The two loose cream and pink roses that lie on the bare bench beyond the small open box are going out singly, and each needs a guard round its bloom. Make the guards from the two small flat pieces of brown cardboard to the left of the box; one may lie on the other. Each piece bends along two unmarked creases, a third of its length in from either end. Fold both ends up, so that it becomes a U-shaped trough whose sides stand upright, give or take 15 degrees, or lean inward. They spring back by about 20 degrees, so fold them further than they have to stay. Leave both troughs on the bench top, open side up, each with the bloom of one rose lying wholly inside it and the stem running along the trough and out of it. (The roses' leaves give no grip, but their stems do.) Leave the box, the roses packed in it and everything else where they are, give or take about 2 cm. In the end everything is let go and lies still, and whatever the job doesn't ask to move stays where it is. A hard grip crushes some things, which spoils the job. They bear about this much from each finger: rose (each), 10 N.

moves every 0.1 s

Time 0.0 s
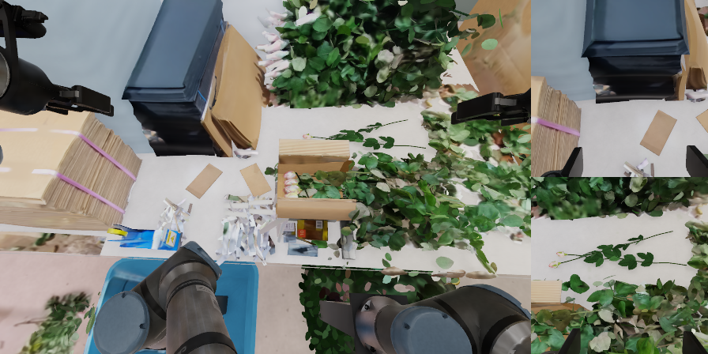C563 R597586324501588548600502494087 L413584332500588548600503495088

R481508504500485495500 L498501507502508498500
R461516508499470491500 L495501514504515495500
R432528514499449484500 L491502524507526492500
R410537518498432479500 L488502532510535489500
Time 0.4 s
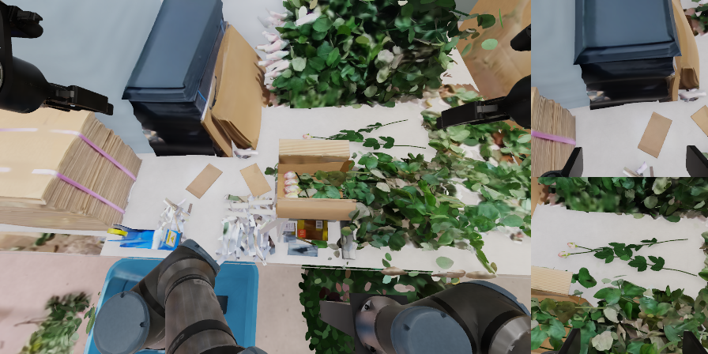C563 R591588325498588548600497508087 L412585334506587549599501487088

R397544520498422476500 L486502536512540488500
R391546521498417475500 L485501538513542487500
R389547520498416475500 L484501539513542487500
R389547520498416475500 L484501539513542486500
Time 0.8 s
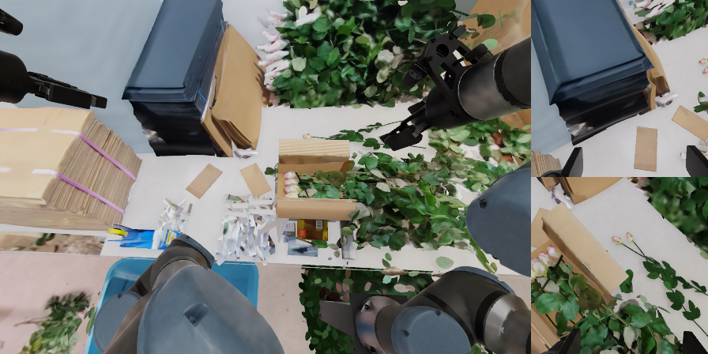C563 R564600331486591539566479572087 L409586344535579550587493451088

R389548520498416475500 L484501539513542486500
R390547520498416475500 L484501538513542486500
R390546520498416475500 L484502538513542486500
R390546520498416475500 L485502538513542486500
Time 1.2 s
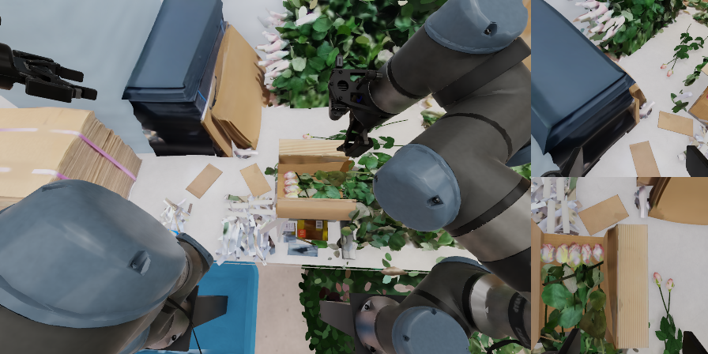C563 R538611337483595526498474596087 L405586353560569540563490423088

R390546520498416475500 L485502538513542486500
R390547520498416475500 L485503537513542486500
R393549520498415475500 L486503536512541487500
R395552520498415476500 L486503534512539487500
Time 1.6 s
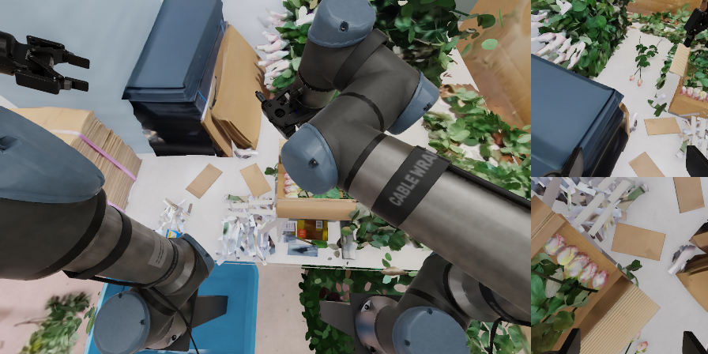C563 R512622342490598514432483571087 L402586362578558522532494405088

R405561517497415479500 L489503528510533489500
R414570515496415482500 L491503523508527491500
R430582511495418487500 L494502516506518494500
R500500500500500500500 L500500500500500500500
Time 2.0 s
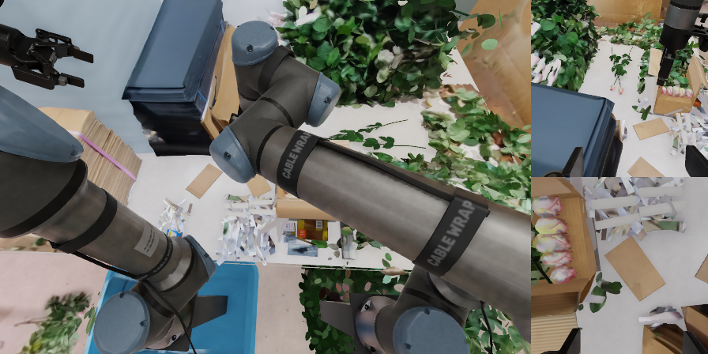C563 R492638346499600507401498511087 L401586365584553510514496401087

R500500500500500500500
R512482498501516502500 L498500506
R514480497501518502500 L498500506
R510486498501512501500 L498500506
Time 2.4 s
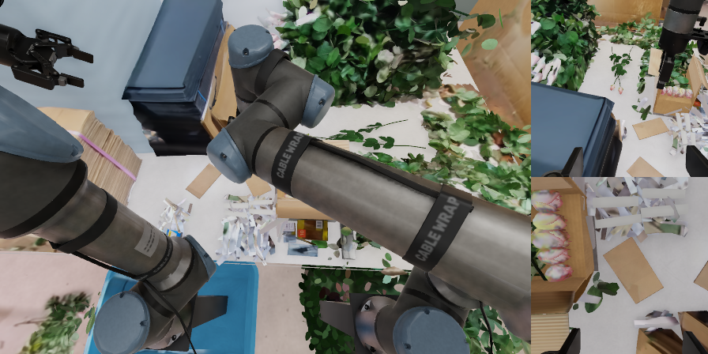C563 R492637346498600507401498512087 L400586365584553510514496401087

R506493499501507501500 L498500505
R503496500500503500500 L499500505
R502498500 L499501505
L499501505
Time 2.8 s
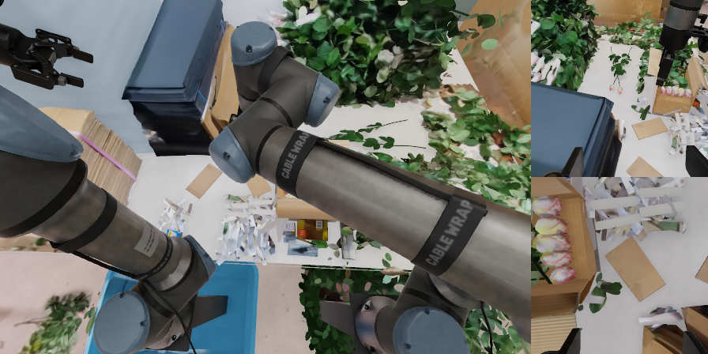C563 R493636346499600507402497518087 L400586365584553509514495401087

L499500505
L499500505
L499500505
L499501505
L499501505
L499501505
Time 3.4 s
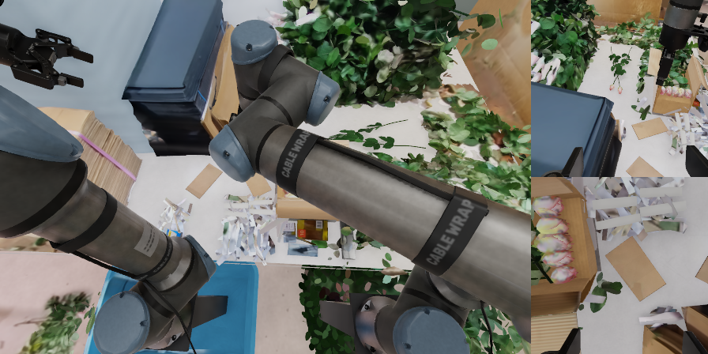C563 R493635346499600507402497517087 L400586365584553509514495401087

L499500505
R491516500499486499500 L499500505
R482531501498472498500 L499500505
R472553502496455497500 L499501505
R465571502494443496500 L499501505
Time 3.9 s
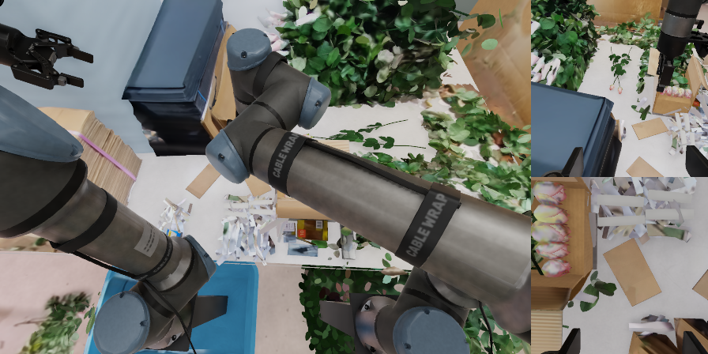C563 R490641346498600506400499498087 L400586365584553509514495401087

R468580502495446496500 L499500505
R474585501495453497500 L499500505
R485585500497469498500 L499501505
R495584499498482499500 L499501505
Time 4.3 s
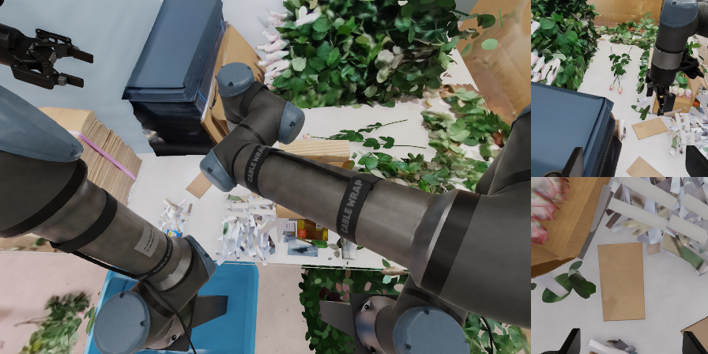C563 R483660347500600501409500459087 L400586365584553509514495401087

R501571499499491499500 L499501505
R504558499499497500500 L499500505
R504537499 L499500505
R503520499 L499500505
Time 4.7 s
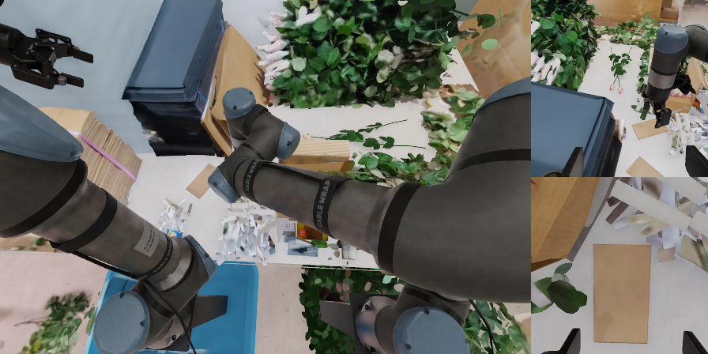C563 R483674347500600501411500455087 L400586365584553509514495401087

R502509499 L499501505
R501504499 L499501505
R501502499 L498500505
R501502499 L499500505
R501502500 L499501505
R501501500 L499501505
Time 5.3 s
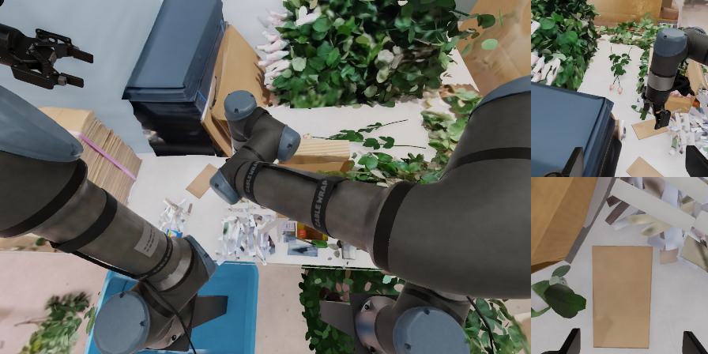C563 R483676347500600500411500455087 L400586365584553509514495401087

L499501505
L498500505
L499500505
L499501505
L499501505
L499501505
L498500505
R503513498 L498500505
R505525496500499500500 L499500505
R507541495 L499501505
R509552494500498500500 L499501505
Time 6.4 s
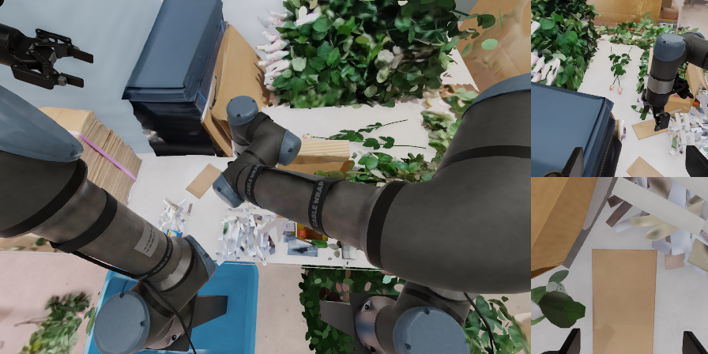C563 R484681346500600500411500455087 L400586365584553509514495401087

R507550495 L499501505
R505544497 L498501505
R502531498 L499501505
R501520499 L499501505
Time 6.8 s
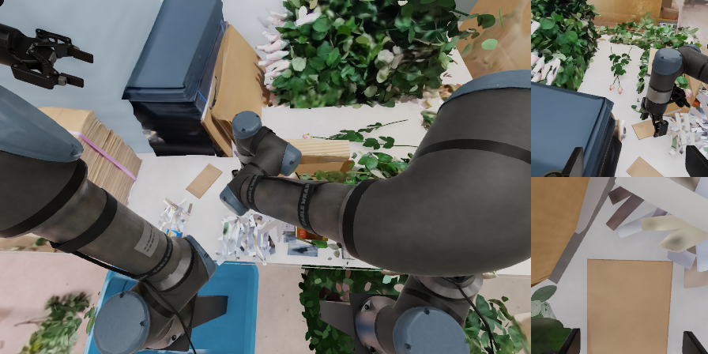C563 R486692345500600500411500454087 L400586365584553509514495401087

R500511500 L499501505
R500505500 L498500505
R500502500 L498500505
L499500505
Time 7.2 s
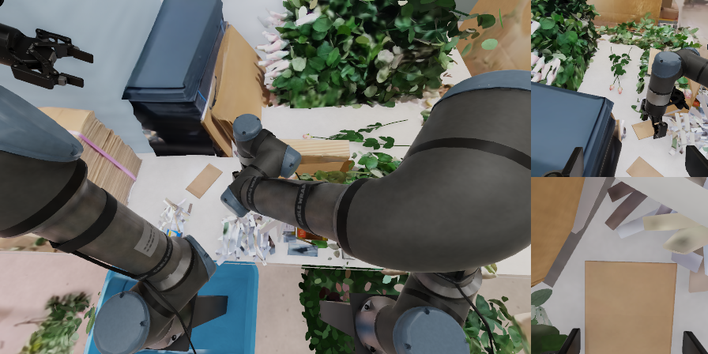C563 R486693345500600500411500454088 L400586365584553509514495401087

L499501505
L499501505
L498500505
L498500505
L498500505
L499501505
L499501505
L498501505
L498501505
L498500505
L499501505
L499501505
R500499500 L498501505
R500499500500500500490 L498500505
R500500500500500500490 L498500505
R500500500500500500485 L499501505
R500500500500500500485 L499501505
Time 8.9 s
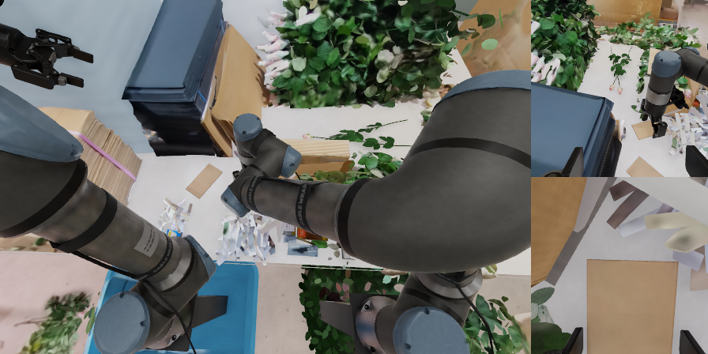C563 R486693346500600501411500454081 L400586365584553509514495401087

R500500500500500500489 L500500500
R500500500500500500494
R503498499 L500500499
R503491499 L500500498
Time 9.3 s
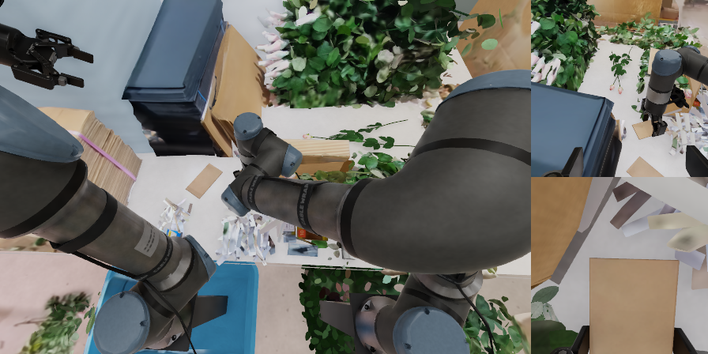C563 R487692346500600501411500454074 L400586365584553510514496401087

R503491500
R502491500
R501493500
R500495500
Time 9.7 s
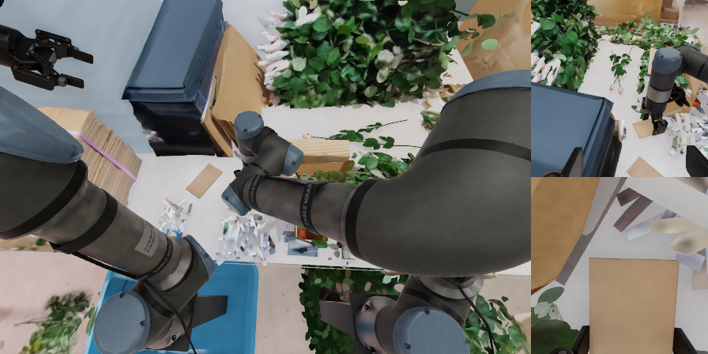C563 R487691346500600501411500454074 L401586364584553510514496401087

R500496500
R499497500
R499498500
hold
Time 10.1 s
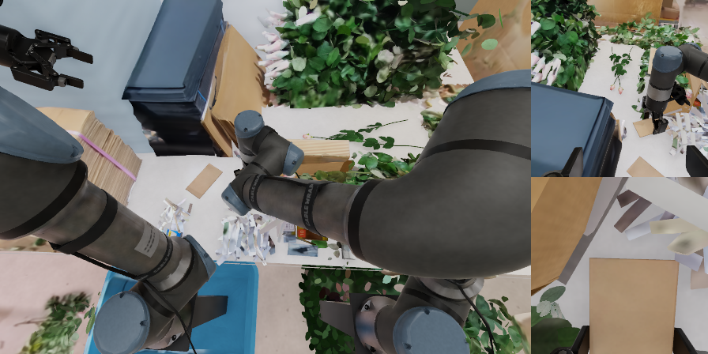C563 R487690346500600501411500454074 L400586364584553510514496401087

hold
hold
hold
R495494500500500500479 L502500499
R491487499500500500479 L503500498
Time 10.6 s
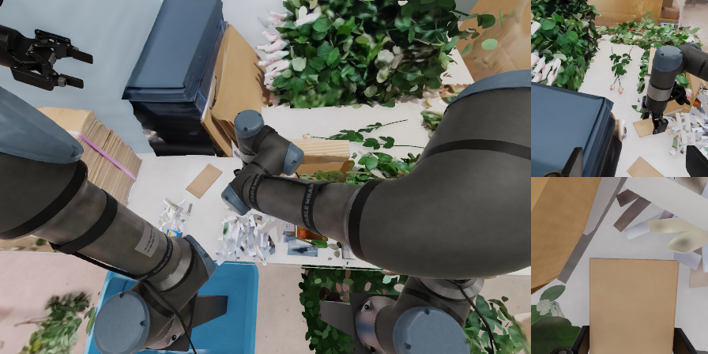C563 R487690346500600501411500454074 L400586364584553510514496401087

R487464499499502502479 L519504490500501500500
R483443499499504505490 L534508482500502499500
R483421500498508509490 L560515476
R483406500497511513490 L581522472500503499500
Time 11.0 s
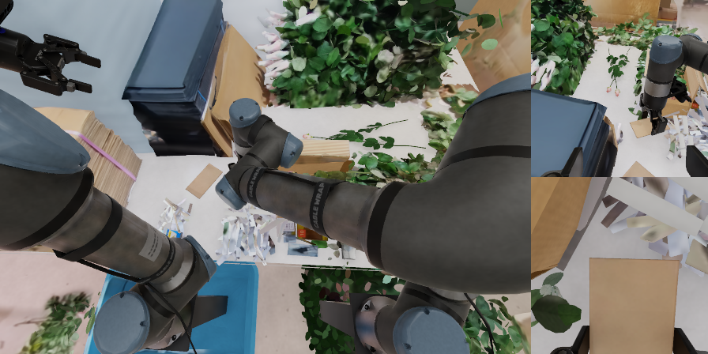C563 R483678346496600500410497457074 L408588361584553509513496401088

R485395501497514517490 L596529478501504499500
R487389503496517521490 L604534486501504499500
R497390507495519522490 L608537493501504499500
R506393510494519523490 L610539498501504499500
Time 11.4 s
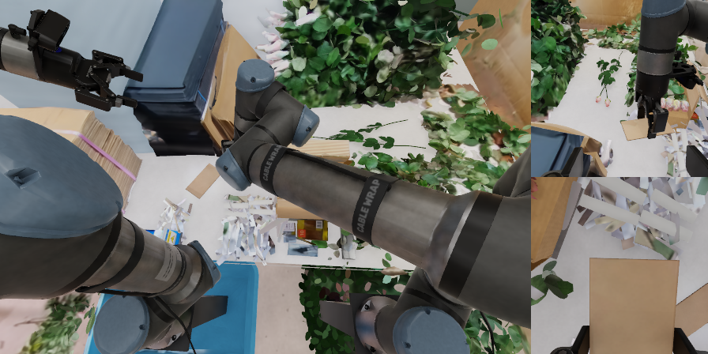C563 R480652347480598499407481469074 L431596357585552507510497401088

R524402518493519523490 L611539500501504498500
R539411525493519523490 L611539501501504498500
R552426530492517522490 L610538500501504498500
R560438533493516520490 L610538500502504498500
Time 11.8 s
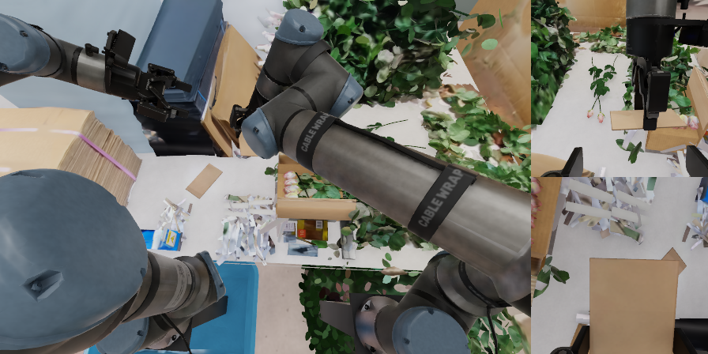C563 R487631352462592498409462485074 L457605357586551505507498400088

R553453529494513516490 L599534500501503499500
R544465523495510512490 L588530499501503499500
R528478515497506508490 L567523499
R516489508498503504490 L548516499
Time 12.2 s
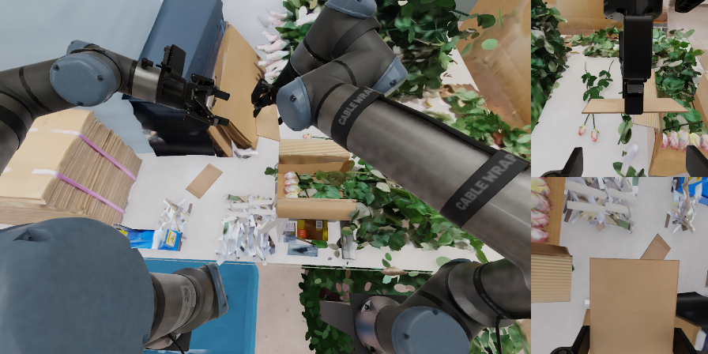C563 R498621358451587498413451495074 L479612357586550504505499400088

R507495503 L529509499
R503499501 L514505499
L506503499
L502502499
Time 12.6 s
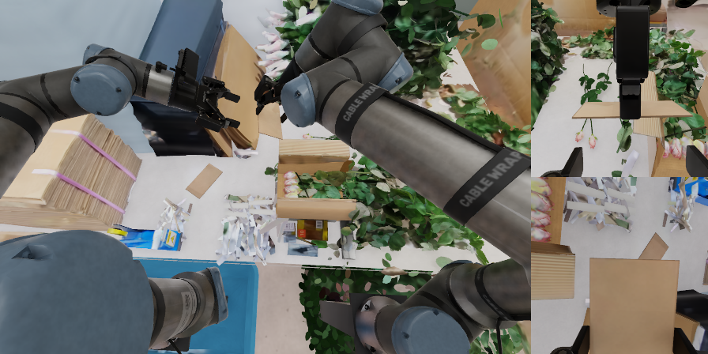C563 R499620358450587498413450496074 L484614357586550504504499400088

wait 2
L511506500
L521511501
L536518501
L548524502
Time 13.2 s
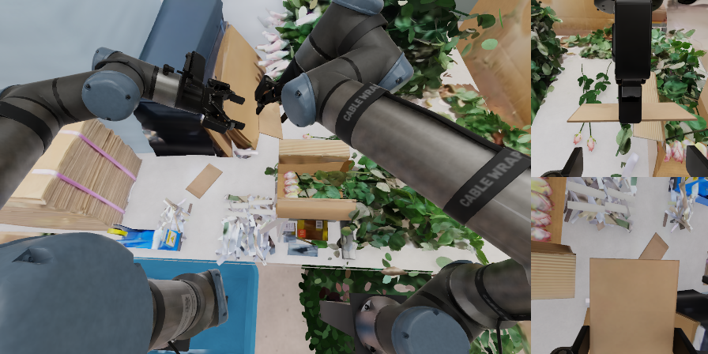C563 R500620358450587498413450496074 L488616357586550503504499400088

L548518502
L545510502
L535494501
L526481501
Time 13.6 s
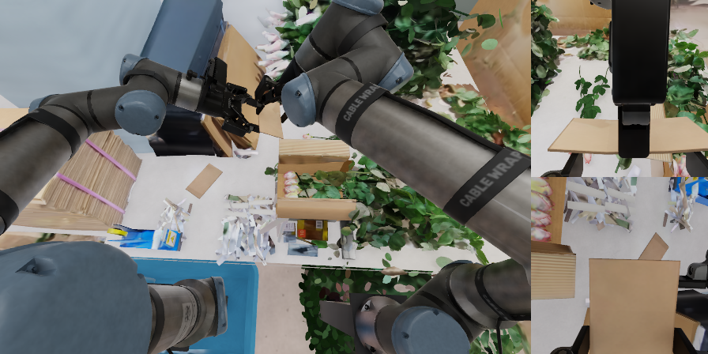C563 R500620358450587498413450496074 L498619357586550503504499400088

L517476501500500500460
L511474501501500500460
L506475501501500500460
L502478500
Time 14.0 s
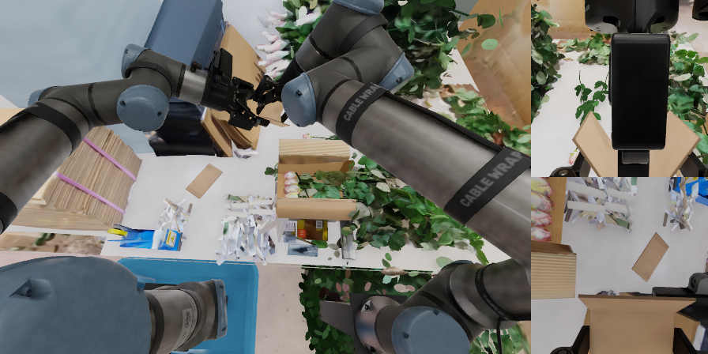C563 R500620358450587498413450496074 L502614358586550503504499400069

L501485500501500500460
L500490500500500499469
L500494500501500500482
L500496500501500500483
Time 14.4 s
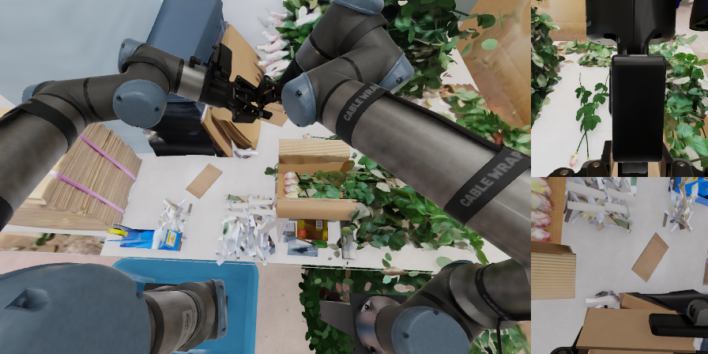C563 R500620358450587497413450496074 L501612358586550503504499400039

L500497500500500500491
L500497500500500500493
L489493499500500500540
L477489498500500500540
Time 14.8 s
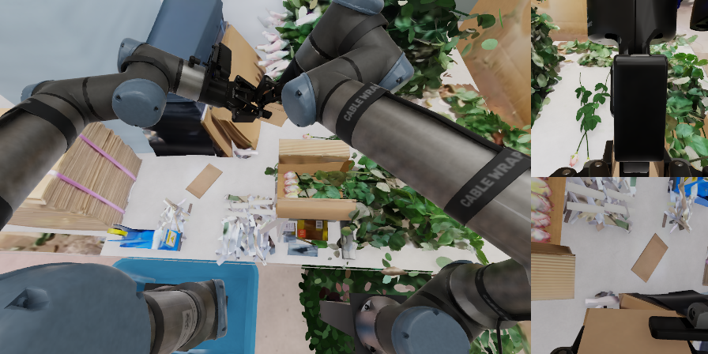C563 R500620358450587497413450496074 L501612358586550503504499400038

L458481498501500500540
R503502502 L441475498501500500540
L444477497501500500540
L452480497500500500526
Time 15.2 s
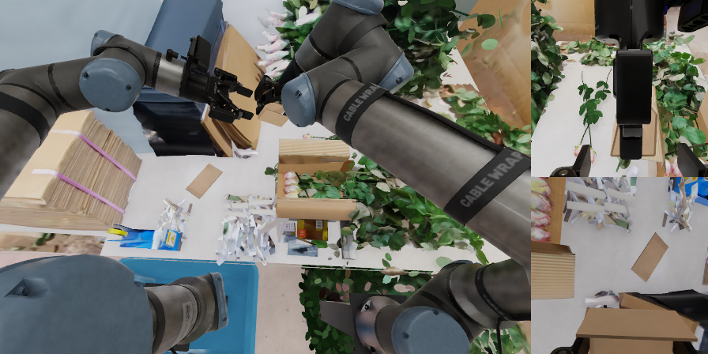C563 R500620358450587498413450496074 L490607357586550503504499400077

L470486497500500500512
L485492498500500500510
L493496499
L497498500
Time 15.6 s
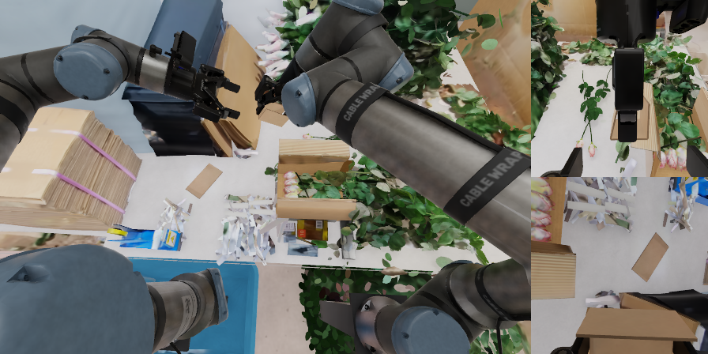C563 R500620358450587498413450496074 L485605357587550503504499400088

hold
hold
hold
R514505516500501496490 L483495498
R528510533500502492490 L467491496
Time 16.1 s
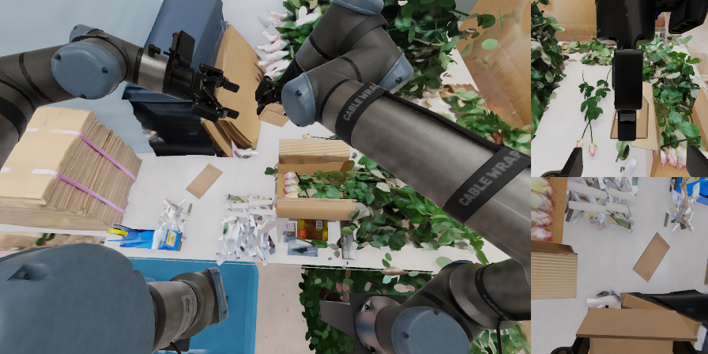C563 R501621359451587497413451496074 L483605357587550503504499400088

R548517557500503487490 L444485492
R564522576500504482490 L426480489
R572530585499505480490 L415477487
R575536587499505478490 L410476486
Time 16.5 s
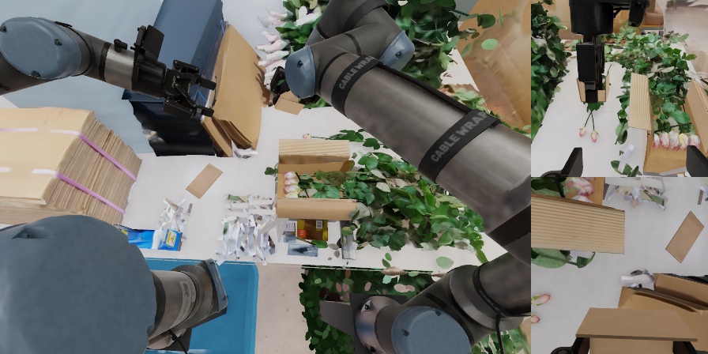C563 R514626375463593499407463499074 L467600355586550503504499400088

R571549581499506478490 L409476486
R565561574500506478490 L408476486
R557577565500506478490 L409476486
R550590557500506478490 L409477486
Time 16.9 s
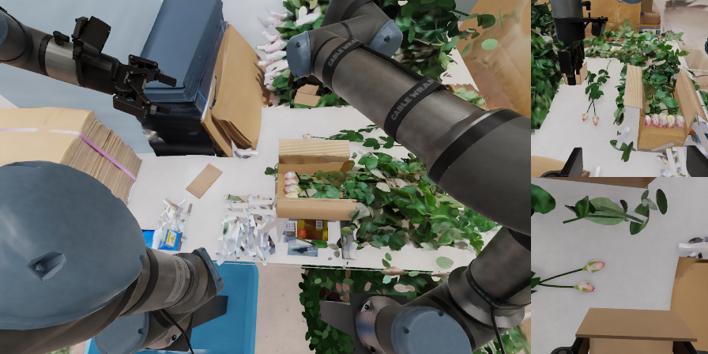C563 R530640393481598499402481504074 L445595352586550503504499400088

R542597548501505480490 L409477486
R536601541501505482490 L408477486
R527597531501504486490 L408477486
R520592524501503489490 L408477486
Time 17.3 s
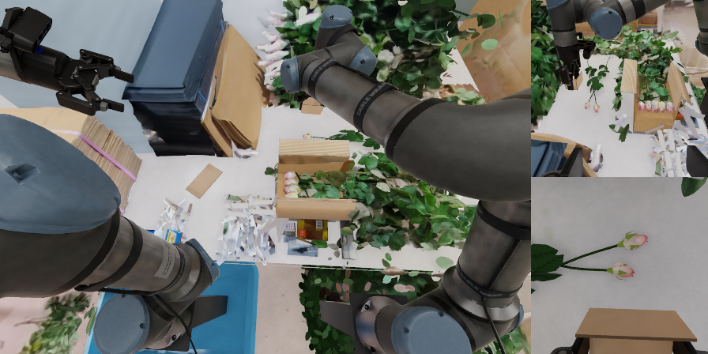C563 R539664403496600500400496508074 L423589349586550503504499400088

R513573514500502493490 L416479487
R507555507500501496490 L423481488
R503532503 L439485490
R501516501 L453489493
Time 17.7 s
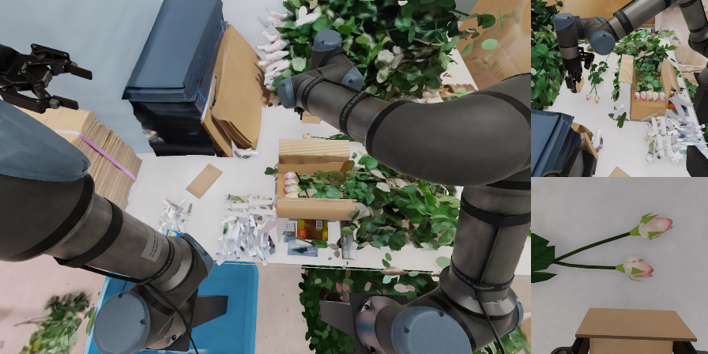C563 R541678406501600500400501509074 L405584347586550503504499400088

R500506500 L471493496
L485497498
L493499499
L498500500
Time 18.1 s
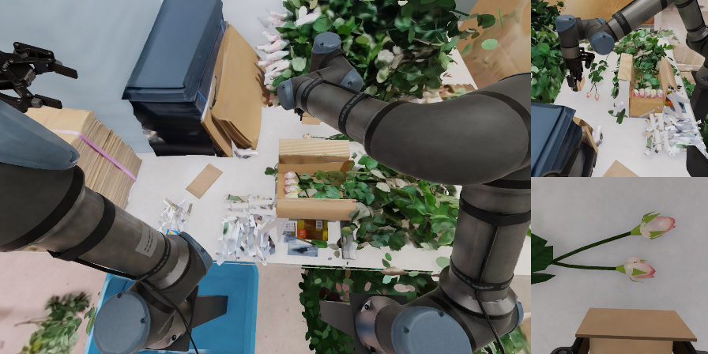C563 R542679406501600500400501509074 L400583346586550503504499400088

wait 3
R498511500
R497522499
R496534498
R496543498
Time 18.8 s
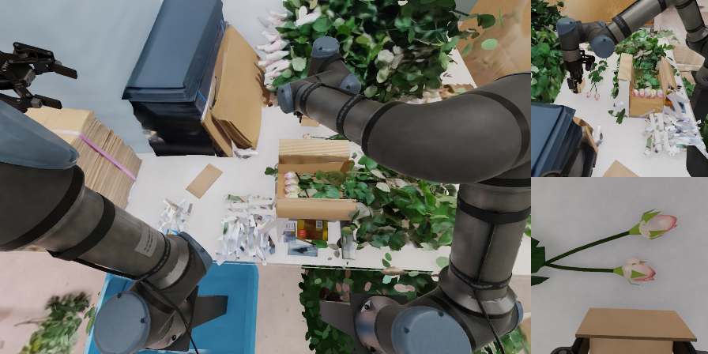C563 R541683406501600500400501510074 L399583346587550503504499400088

R497536498
R498528499
R499516499500500500514
R499508499500500500514
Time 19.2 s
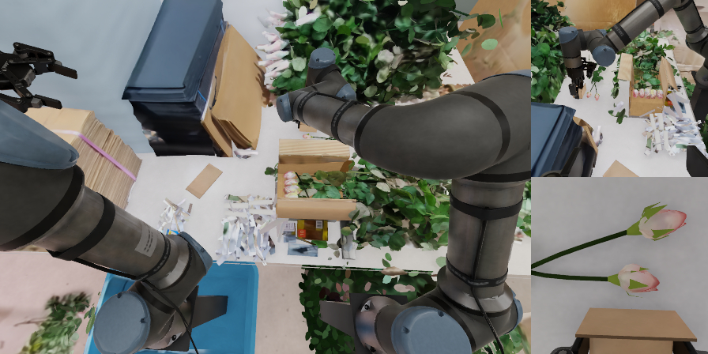C563 R540690405501600500400501510074 L399583346587550503504499400088

R500503500500500500514
R500501500500500500514
R500501500500500500508
hold
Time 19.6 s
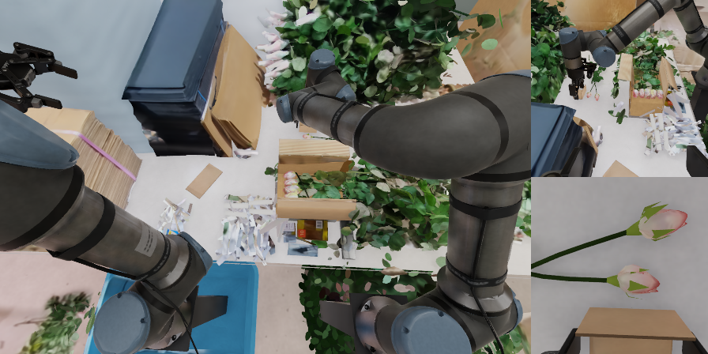C563 R540691405501600500400501510087 L399583346587550503504499400088

hold
R500482500
R500463500
R496437496
R491413494500501501500
R474406479500505501500
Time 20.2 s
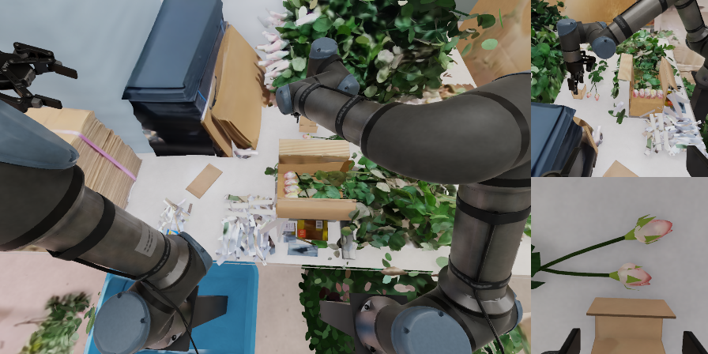C563 R540680404501600500401501510087 L399583346587550503504499400088

R459405466500508501500
R444408453500511500500
R434412445501513500500
R427422439501514500500
